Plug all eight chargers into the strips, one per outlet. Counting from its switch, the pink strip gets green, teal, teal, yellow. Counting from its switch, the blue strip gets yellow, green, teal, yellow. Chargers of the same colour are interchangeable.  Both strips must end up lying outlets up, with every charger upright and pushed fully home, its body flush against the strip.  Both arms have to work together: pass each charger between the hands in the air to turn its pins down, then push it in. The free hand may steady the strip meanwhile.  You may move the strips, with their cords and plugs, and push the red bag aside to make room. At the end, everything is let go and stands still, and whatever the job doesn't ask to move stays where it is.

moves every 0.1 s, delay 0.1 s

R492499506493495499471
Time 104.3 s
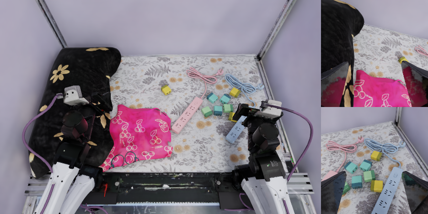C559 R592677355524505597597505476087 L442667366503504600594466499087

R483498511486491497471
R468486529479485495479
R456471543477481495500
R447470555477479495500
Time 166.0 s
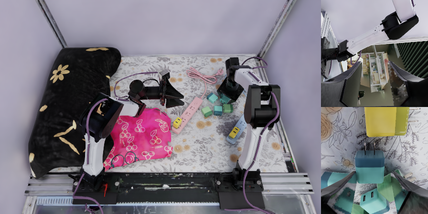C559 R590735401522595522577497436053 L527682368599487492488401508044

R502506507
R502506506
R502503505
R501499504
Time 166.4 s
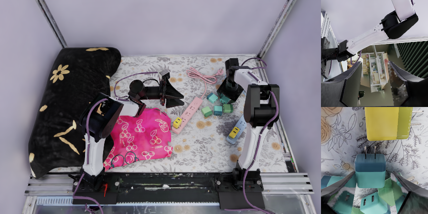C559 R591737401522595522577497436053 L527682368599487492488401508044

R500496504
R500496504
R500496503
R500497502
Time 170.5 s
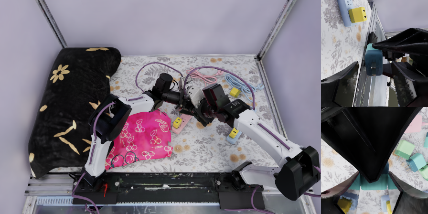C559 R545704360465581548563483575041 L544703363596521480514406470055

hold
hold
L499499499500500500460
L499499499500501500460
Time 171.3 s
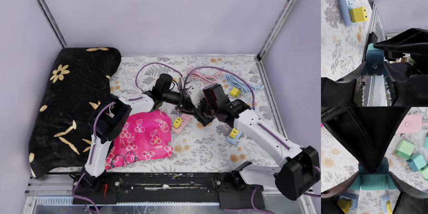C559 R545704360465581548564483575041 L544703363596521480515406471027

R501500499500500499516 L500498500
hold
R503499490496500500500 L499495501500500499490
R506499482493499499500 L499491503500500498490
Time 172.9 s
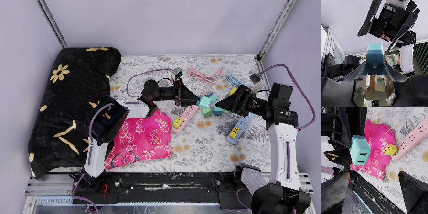C559 R562675357429534562558578523077 L542678364599485495484402491027

R481488501488495536500 L493492509501495497490
R480497494488493529500 L494493508501496497490
R482497499493496518500 L496495506501497498490
R485497507498500510500 L499497502
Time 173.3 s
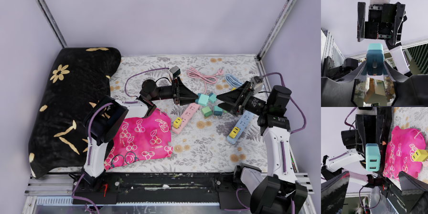C559 R558673360422515561526596511077 L540676367598482499482402490027

R477499512500499506500
R470506516499499504500
R472513513496498503500 L501502499
R480515509495499502500 L501502499
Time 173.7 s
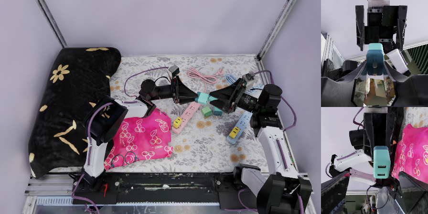C559 R548671363418510556521597513077 L540676367598481500481402490027

R491512506496501501479 L501502499
R496511503497501500479 L501502499
R498511501497501500485 L501501499
R499511499 L501501499
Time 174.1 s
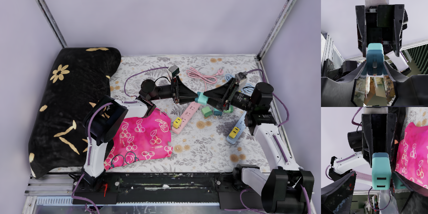C559 R546672365418511556521597512057 L540676367598481500481402490027

R500510499 L501501499
R499510499
R499510498
R499510498
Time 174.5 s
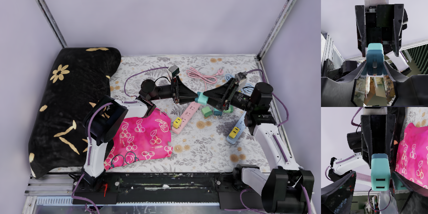C559 R546672365418511556521597511057 L540676367598481500481402490027

R500508498
R500504499
hold
hold
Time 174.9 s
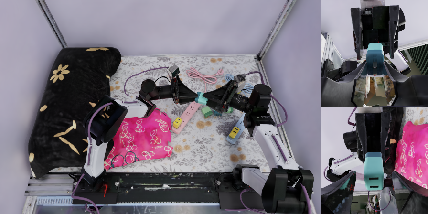C559 R546674365418512556521597509057 L540676367598481500481402490027

hold
R500500500500500500460
R500500500500500500460
R500500500500500500466
R500499500500500500486
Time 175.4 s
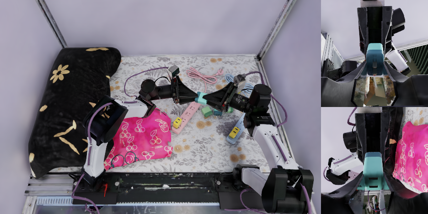C559 R546675365418512556521597509026 L540676367598481500481402490027

R499499500500499500486 L500501499500500500518
R499499500500499500486 L500501499500500500518
L499501499500501500516
R500499500
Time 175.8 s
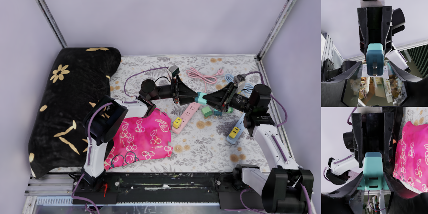C559 R546675365418512556521597509026 L540676367598481500481402490043

R503503499498500500490 L491499496502502499500
R505506498497501499490 L484498491503504498500
R520522511490512492490 L468503494502503498500
R533538522483523484490 L453506500501500499500
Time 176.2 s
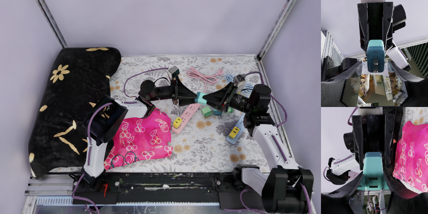C559 R546675365418513556521597508026 L539677365598482497482402491043

R550555529476531472490 L458505505
R560563530471534462490 L471501504501498499500
R569568512466529452490 L488496499503500498500
R576572492461524447490 L496497495
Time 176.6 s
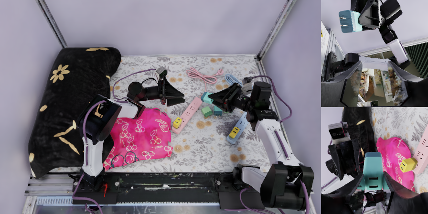C559 R557688373441542569540589480026 L527679369598482501483402491043

R580563464457515443490 L498497496
R582553444453508443490 L498497497
R576534442457502449490 L498498497
R569518446462498456490 L498498497
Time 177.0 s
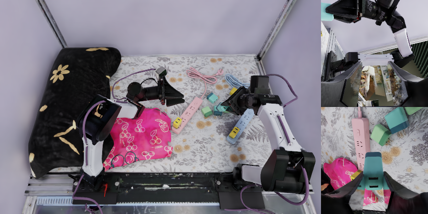C559 R577704370484584552568548445026 L527679368598482500482402490043

R553514463472498470490 L499498497
R541514479480499480490 L499498498
R528514487486501489490
R520511490490501493490
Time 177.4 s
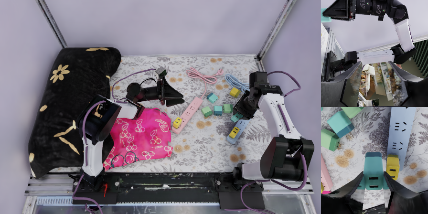C559 R590710362507595529577513438026 L526678367598481500481402490043

R514504492494501496490
R511501492496500496490
R509500492496500497490
R508500493496500497490
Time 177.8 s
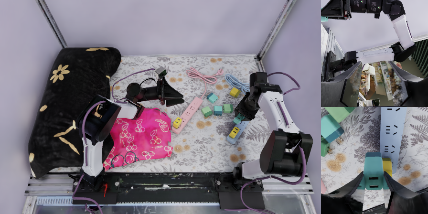C559 R593713361510596525577509437026 L526678367598481499481402489043

R507500493496500497490
R507500493496500497490
R507499493496500497490
R506499493497500498490
R504498494
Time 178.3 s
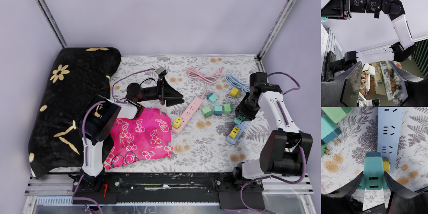C559 R594713361511597523577506437026 L526678367598481499481402489043

R502498497
R501498499
R500497501
R500498502
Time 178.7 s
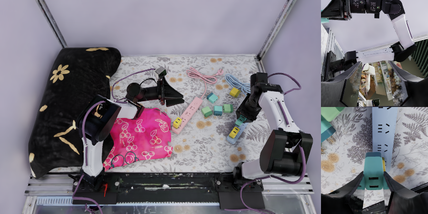C559 R595713359512597521577504437026 L526678367598481499481402489043

R500498501
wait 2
R501503502
R502506503500501500490
R503513501498502501490
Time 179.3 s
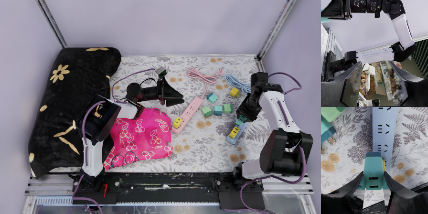C559 R595713359513597521577504436026 L526678367598481499481402489043

R504520499496503501490
R504523497495503501490
R503522495495502501490
R501518495497502501490
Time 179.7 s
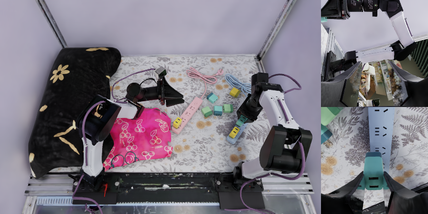C559 R596716359512598518576502435026 L526678367598481499481402489043

R500513497
R499511498
R499510498
R499510498
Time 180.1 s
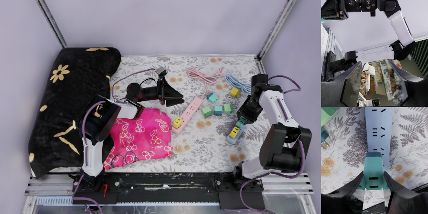C559 R597717359512598517575502434026 L526678367598481499481402489043

R499510497
R499508497
R499505499
R500502501
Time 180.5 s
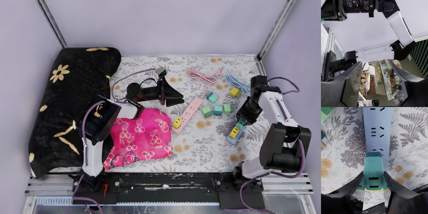C559 R596719358512598516575501434026 L526678367598481499481402489043

hold
hold
hold
hold
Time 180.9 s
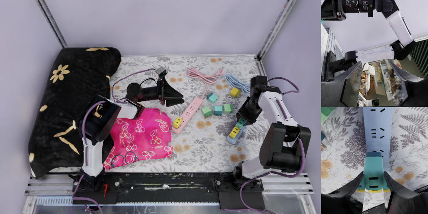C559 R597720358512598516575501434026 L526678367598481499481402490043

R499503499498500501490
R499506498497500501490
R499509498495500501490
R499509497495500501490
R499508497496500501490
R499507497496500501490
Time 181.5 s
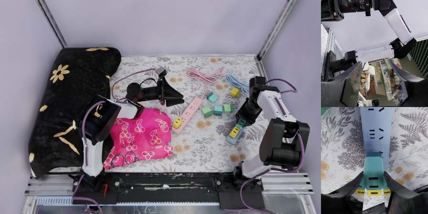C559 R596723358511599511575499434026 L526678367598481499481402490043

R499508498
R499511498499500500490
R499513494498500500490
R499515490496500500490
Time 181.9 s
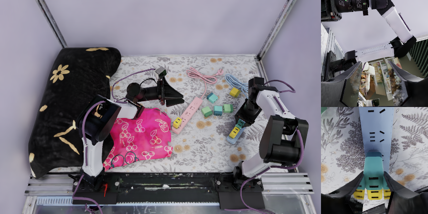C559 R596725358511599510575499434026 L526678367598481499481402490043

R498517486493499501490
R498519483492499501490
R498518481490499501490
R497520478489499501490
